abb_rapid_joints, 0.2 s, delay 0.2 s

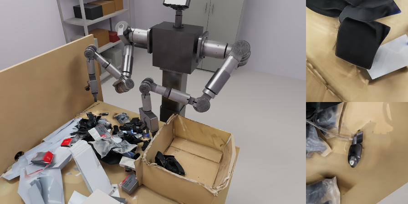R joints 139 -107 -55 -115 -56 134 -19, 383 -413 160, 4 -1 -100, -68 -73 -2, 80. L joints -133 -108 159 -74 -30 111 -39, 460 55 81, 5 14 -99, -57 -81 -14, 80. Camera 1281 507 957, -73 -39 -56, -47 88 0
T_ROB_R: MoveAbsJ [138.5,-107.5,-54.5,-114.7,-56.0,133.8,-18.8], vmax, fine, tool0;
T_ROB_R: g_MoveTo 80.0;
T_ROB_L: MoveAbsJ [-132.9,-108.0,159.0,-74.3,-29.8,111.4,-39.1], vmax, fine, tool0;
T_ROB_L: g_MoveTo 80.0;

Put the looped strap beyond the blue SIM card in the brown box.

T_ROB_R: MoveAbsJ [138.9,-107.3,-54.5,-114.6,-56.1,134.1,-18.9], vmax, fine, tool0;
T_ROB_L: MoveAbsJ [-132.7,-111.3,158.7,-57.8,-31.2,106.2,-33.8], vmax, fine, tool0;
